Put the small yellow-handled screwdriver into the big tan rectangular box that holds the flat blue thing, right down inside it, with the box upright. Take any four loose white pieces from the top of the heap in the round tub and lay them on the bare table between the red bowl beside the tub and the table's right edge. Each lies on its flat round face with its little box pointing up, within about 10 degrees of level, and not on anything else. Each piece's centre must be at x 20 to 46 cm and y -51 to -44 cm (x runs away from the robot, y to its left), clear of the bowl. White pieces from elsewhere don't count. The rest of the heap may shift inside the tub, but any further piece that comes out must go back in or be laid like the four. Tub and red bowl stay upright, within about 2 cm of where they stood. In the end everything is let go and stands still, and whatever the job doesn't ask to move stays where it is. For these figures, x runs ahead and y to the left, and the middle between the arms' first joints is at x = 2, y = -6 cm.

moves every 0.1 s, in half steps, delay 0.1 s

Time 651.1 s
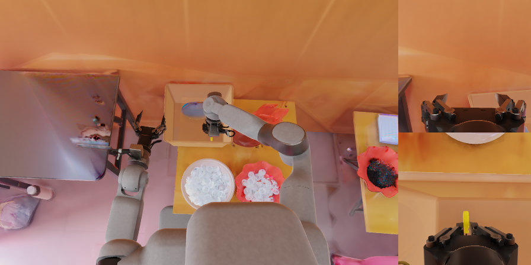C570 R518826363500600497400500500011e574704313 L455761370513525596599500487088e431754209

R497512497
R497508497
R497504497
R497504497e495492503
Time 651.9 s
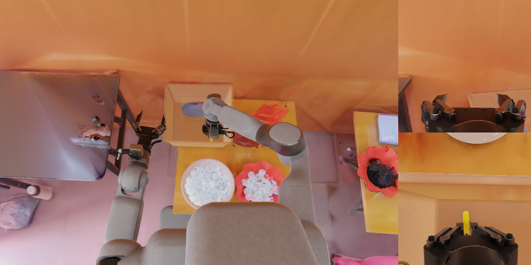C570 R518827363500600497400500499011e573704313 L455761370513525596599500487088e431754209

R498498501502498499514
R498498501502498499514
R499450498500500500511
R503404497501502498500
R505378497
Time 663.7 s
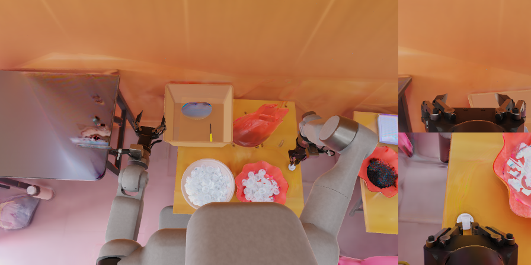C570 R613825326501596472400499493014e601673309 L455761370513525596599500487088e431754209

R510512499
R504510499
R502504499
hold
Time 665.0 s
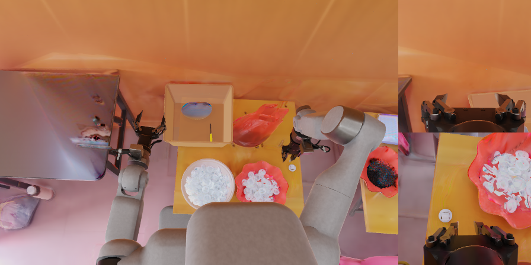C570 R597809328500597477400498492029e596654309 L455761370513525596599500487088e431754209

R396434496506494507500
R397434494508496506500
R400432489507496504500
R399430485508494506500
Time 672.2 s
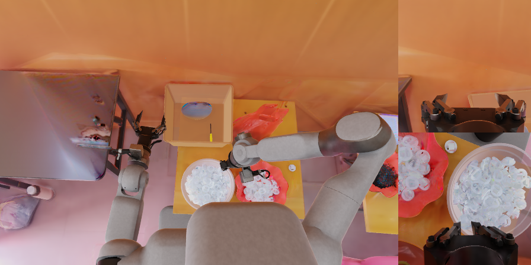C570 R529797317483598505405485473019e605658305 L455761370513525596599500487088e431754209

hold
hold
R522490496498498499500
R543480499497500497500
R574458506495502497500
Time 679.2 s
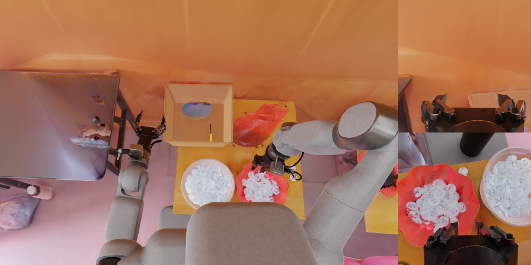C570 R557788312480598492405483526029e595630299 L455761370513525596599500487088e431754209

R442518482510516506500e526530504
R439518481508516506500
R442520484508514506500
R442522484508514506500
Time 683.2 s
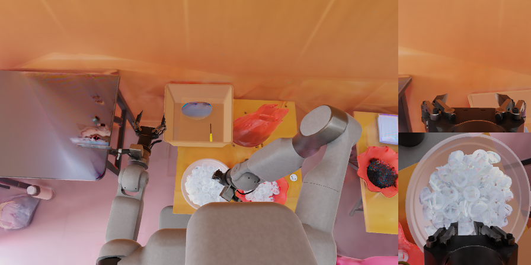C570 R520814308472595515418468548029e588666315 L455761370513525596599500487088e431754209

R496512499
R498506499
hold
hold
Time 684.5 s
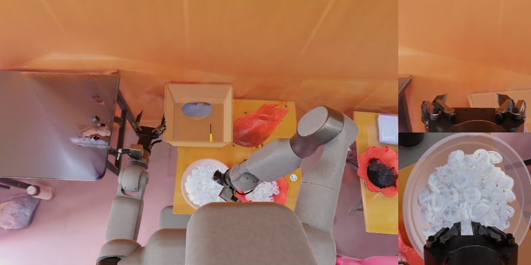C570 R520815308472595515418468548019e588668315 L455761370513525596599500487088e431754209

R500500500500500500494
R500500500500500500494
R509484504500500500504
R517470508
R544446511498498499500
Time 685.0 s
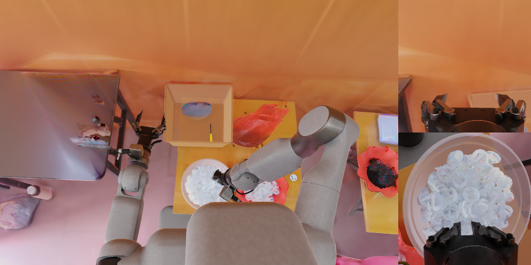C570 R520812309471595515418468548019e590664313 L455761370513525596599500487088e431754209

R567430510496494499500
R556448510
R533478502498498499500e532474479
R519492493e521492486
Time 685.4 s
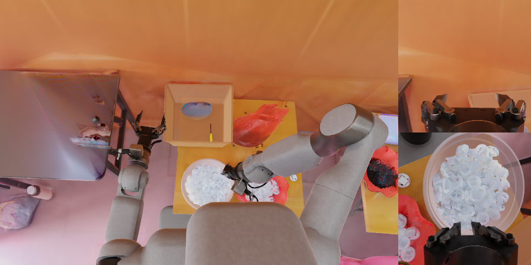C570 R530803310471595512417469546019e597653309 L455761370513525596599500487088e431754209

R517492502498498499500
R515494500
R518494499
R518494499498498499500
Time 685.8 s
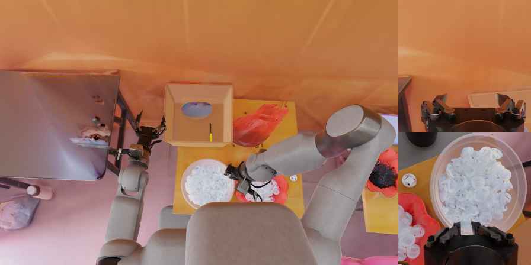C570 R533801310472595511416470545019e599651307 L455761370513525596599500487088e431754209

R512496499
R509498502
R506500500
R504500499
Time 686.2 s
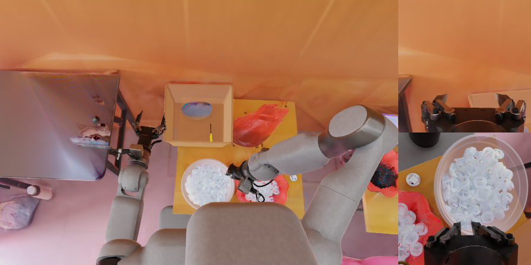C570 R534801310472595509416470545019e600650306 L455761370513525596599500487088e431754209

R504500499
R504500501
R504500501
hold
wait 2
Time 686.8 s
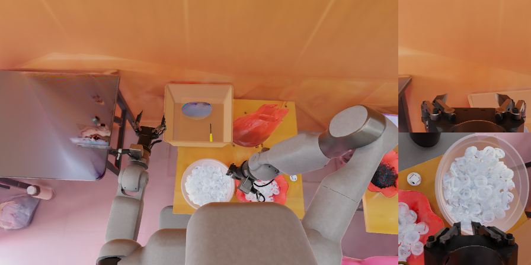C570 R534801310472595509416471545019e601647304 L455761370513525596599500487088e431754209

hold
R536470495498496501500
R572442490494492500500
R577454494493492498500
R563480496493490498500e539474459
R559498497493490498500e536494470
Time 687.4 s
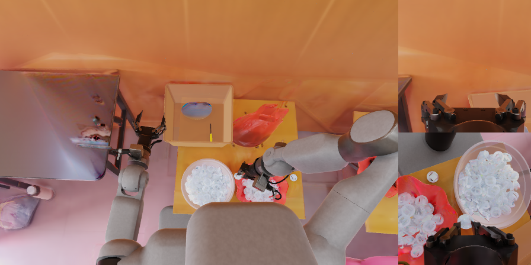C570 R549793307472596501412474539019e608640297 L455761370513525596599500487088e431754209

R559504503494492500500
R559506503493492498500
R559508505493490498500
R557510504493488498500
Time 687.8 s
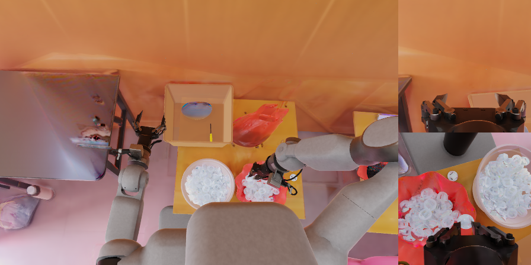C570 R561794307474596493408477533019e612640293 L455761370513525596599500487088e431754209

R559512505491490498500e518512491
R559514503491490498500e520516491
R561516503491490498500
R556514502491488498500
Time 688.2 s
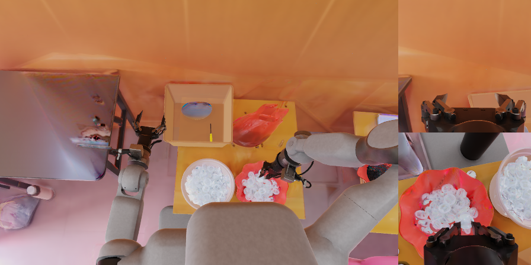C570 R572796306476596484406480526019e614642293 L455761370513525596599500487088e431754209

R559514503491488498500
R558512501491488498500
R560510501491488498500
R560508501491488498500
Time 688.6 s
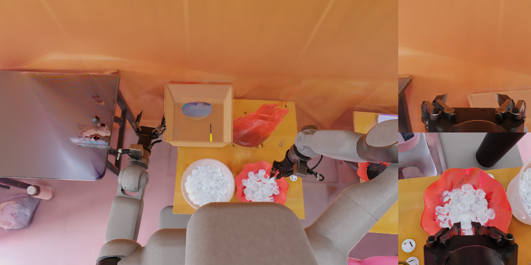C570 R583798306478595476403483519019e615644293 L455761370513525596599500487088e431754209

R560508501491488498500
R558510501491490498500
R558512499491490498500
R558514499491490498500e481518523
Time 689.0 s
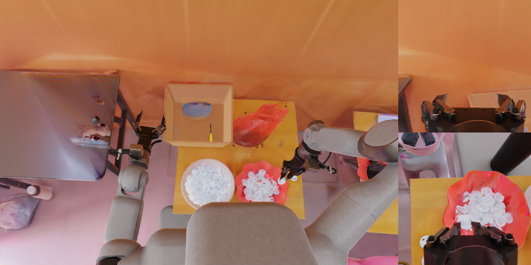C570 R595799305482593468402485511019e615647295 L455761370513525596599500487088e431754209

R556514500491490498500e473518530
R560518499491488496500
R556524500491490498500
R549534498493490498500e468540535
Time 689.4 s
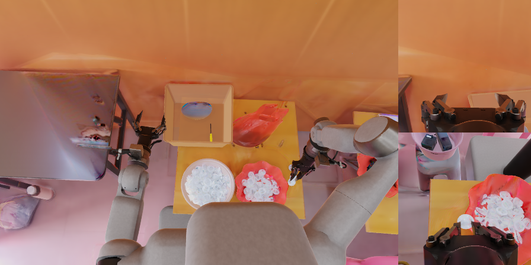C570 R606803304485591460401486505019e612653299 L455761370513525596599500487088e431754209

R547540496493490496500
R536548495493490498500
R524554498494492500500
R509556502496494501500e470558526
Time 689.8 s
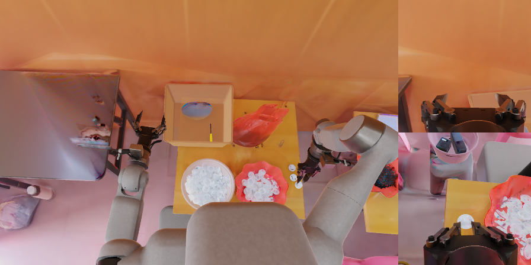C570 R614812303490589455401488499019e607662304 L455761370513525596599500487088e431754209

R502550501e467550525
R504536501
R502530499
R499528502
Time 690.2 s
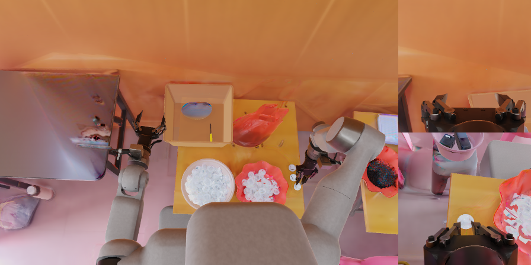C570 R616820302491588454401488497019e604671307 L455761370513525596599500487088e431754209

R493526504
R493522504
R491518504e482516509
R491516504e482516511
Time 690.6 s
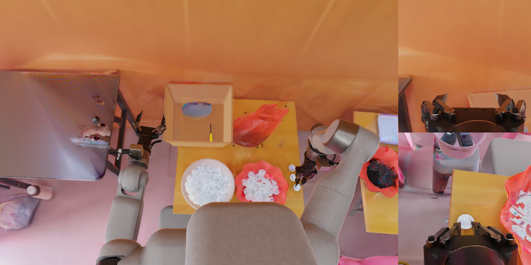C570 R615824302490588454401488498019e603675308 L455761370513525596599500487088e431754209

R497510503
R498512501
R496514501
R494512502
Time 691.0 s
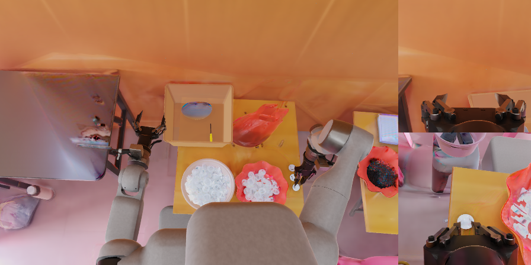C570 R616826302491588454401488497019e601677309 L455761370513525596599500487088e431754209

R491506504
R489504505
R490504503
R490502503
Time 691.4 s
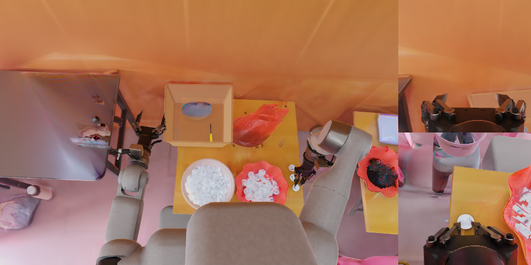C570 R615826303491588454401488497019e601678309 L455761370513525596599500487088e431754209

R492502502
R494502502
hold
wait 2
R498500501500500500514
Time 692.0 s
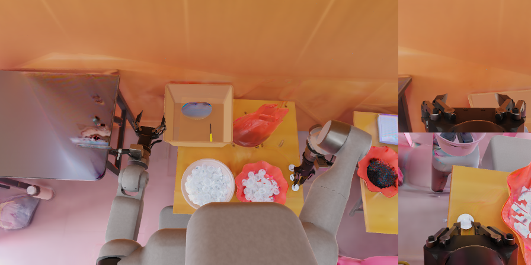C570 R615827303490588454401488497020e601677309 L455761370513525596599500487088e431754209

R498498501500500500508
R497452511501500498505
R496406524501502498500
R474390534506506498500
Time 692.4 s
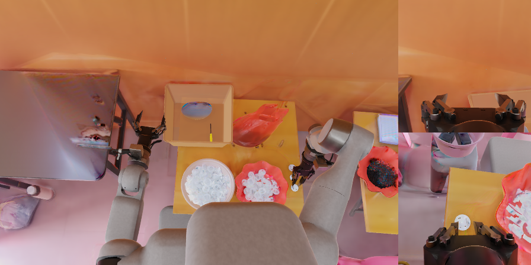C570 R612815307490589456401488498028e600667309 L455761370513525596599500487088e431754209

R453398527508508498500
R426414511508512498500
R414424510510512497500
R425448499510510499500e493430481
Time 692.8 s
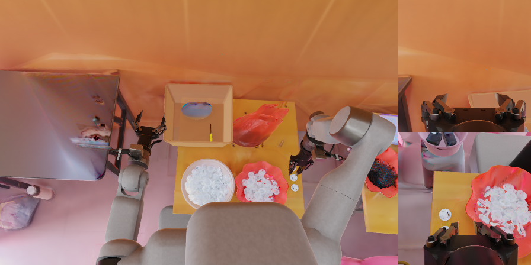C570 R597799312488593464401489506028e599649306 L455761370513525596599500487088e431754209

R443468494508510500500e505450478
R446484489508512500500
R444488492510512499500
R444490490510512497500
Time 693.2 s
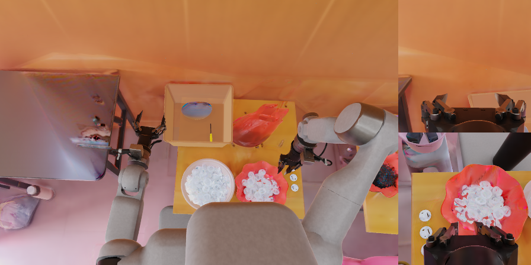C570 R587797311485595471401489513028e598641304 L455761370513525596599500487088e431754209

R443492488510512497500e516478481
R443494488512510497500e527484476
R439496489512514499500
R439496487510512499500
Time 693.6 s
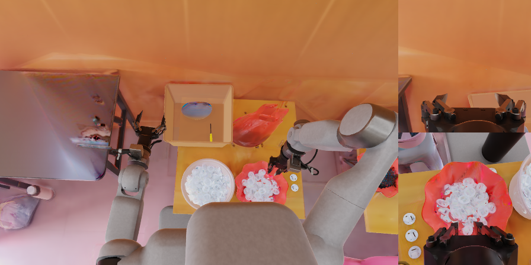C570 R575796310485597482403489522028e599637301 L455761370513525596599500487088e431754209

R443496488510512499500
R442496490510512499500e514500490
R444498490510512499500e516504492
R440498491510512499500
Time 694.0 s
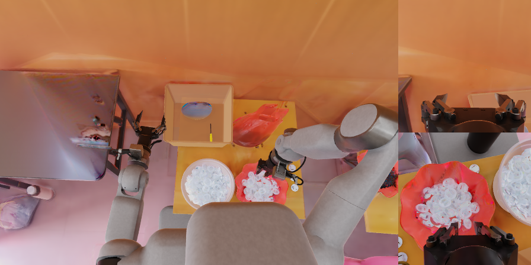C570 R564796310485599492405488529028e599636301 L455761370513525596599500487088e431754209

R441498488510512497500
R441500488510512499500
R443500488510510499500e500518508
R443502488508510498500e499524513
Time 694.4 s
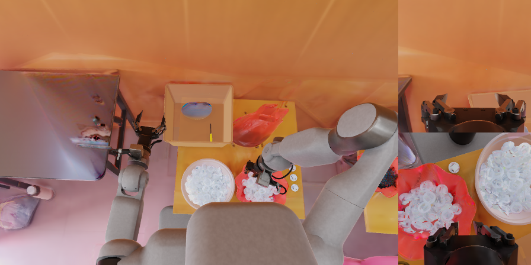C570 R551796310486599503409486538028e597639303 L455761370513525596599500487088e431754209

R439500489508510500500
R442504490508510500500
R444506490508510498500
R445508494508508498500
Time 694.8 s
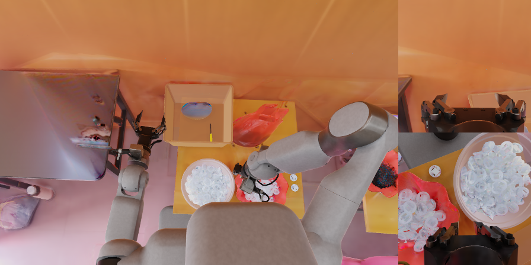C570 R540797309487599511412483544028e594644307 L455761370513525596599500487088e431754209

R442508492506506498500
R445514496504506499500e477544524
R448518497504506499500e477546523
R469514500
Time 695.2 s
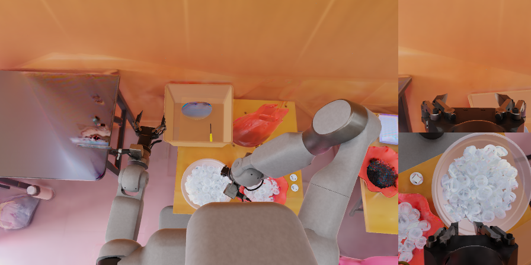C570 R529799309488598516414482548028e589650311 L455761370513525596599500487088e431754209

R477516500
R483520505
R482520503
R486516504
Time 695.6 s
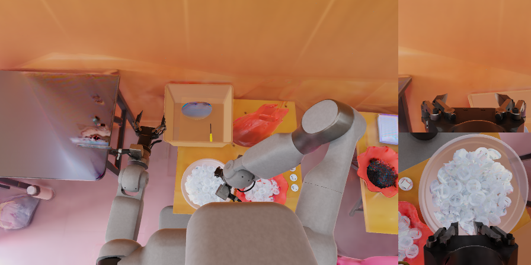C570 R524803309488598516414482548028e585656314 L455761370513525596599500487088e431754209

R492510502
R497510503
R499512504
R499514504
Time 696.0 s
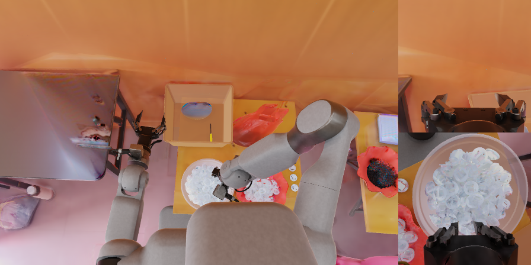C570 R523805309489598516414482548028e583658315 L455761370513525596599500487088e431754209

R499514502
R497514503e506520500
R499508502e508514500
R502502501
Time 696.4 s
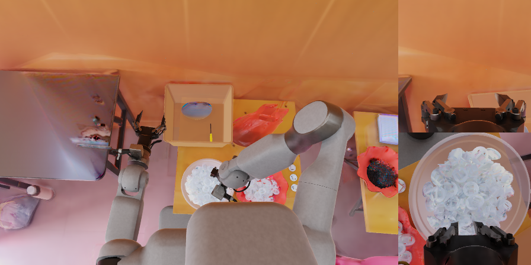C570 R522807309488598516414482548028e583661316 L455761370513525596599500487088e431754209

R505500503
R505500503
R505500503
hold
hold
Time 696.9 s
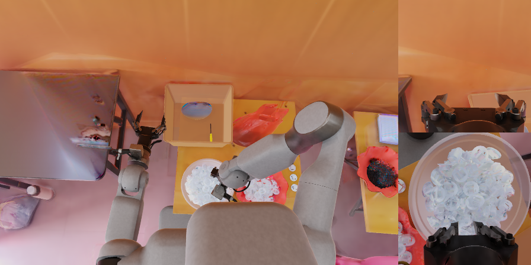C570 R522807310489598516414482548028e583662316 L455761370513525596599500487088e431754209

hold
R499512502500498500500
R497524505499496498500
R497528503499494498500
R496520501
R498516501e504522501
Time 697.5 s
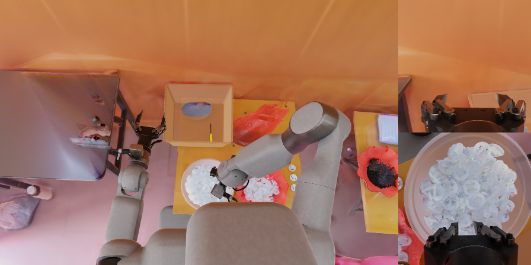C570 R522811311489598516413483546028e582665316 L455761370513525596599500487088e431754209

R496516501e508524500
R496516499
R496514501
R496514501
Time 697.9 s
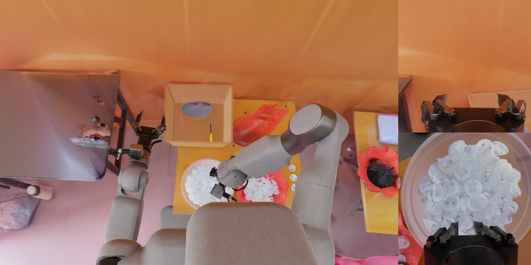C570 R522814311489598516413483546028e582668317 L455761370513525596599500487088e431754209

R496510501
R496504499e508514498
R497502497e508510498
R497500497
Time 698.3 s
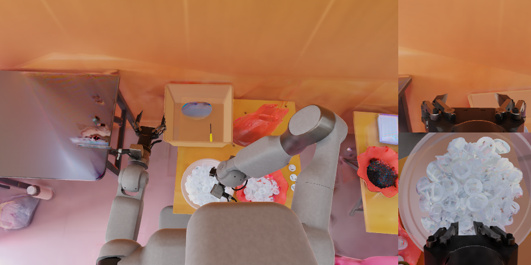C570 R521815312489598516412483545028e583670317 L455761370513525596599500487088e431754209

hold
hold
R499500498500500500485
R499500498500500500485
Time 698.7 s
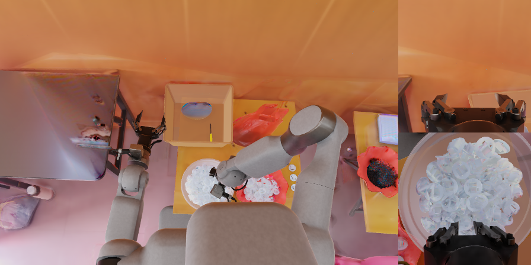C570 R521815312489598516412483545024e583670316 L455761370513525596599500487088e431754209

R498500499500500500489
R498500499500500500494
R498500499500500500494
R500500500500500500494
R498484501500500500504
R498466501
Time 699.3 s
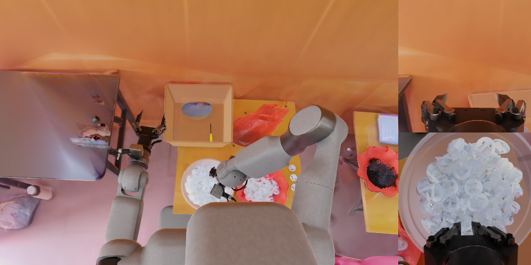C570 R521814311489598516412483545019e585666315 L455761370513525596599500487088e431754209

R522438498
R551422491
R561438486496498499500e571438463
R554460484494494500500e563458465
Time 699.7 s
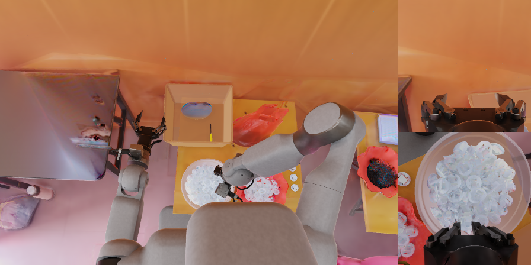C570 R529801310488598514412483544019e592658312 L455761370513525596599500487088e431754209

R533482493
R514494498
R504500499
R504500499
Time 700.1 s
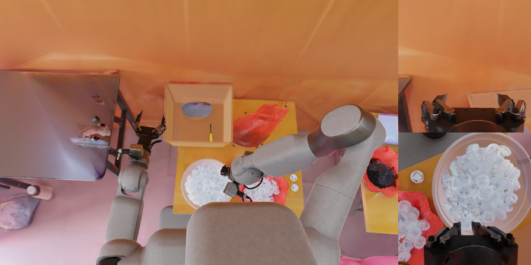C570 R531800309488598513412484544019e598653308 L455761370513525596599500487088e431754209

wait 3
R540476486496498501500
R575450472490494503500
R578462476490494503500
R562484484492494502500e559478450
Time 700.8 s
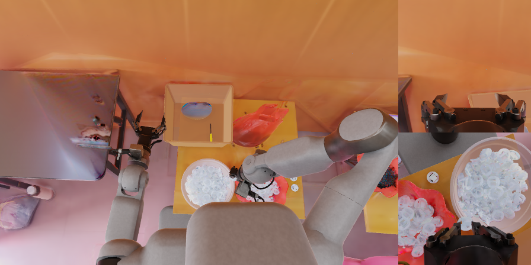C570 R544793305487599507410485540019e608647300 L455761370513525596599500487088e431754209

R556500485490494503500e551494458
R557502489490494503500
R559506497492494502500
R557508498490494503500
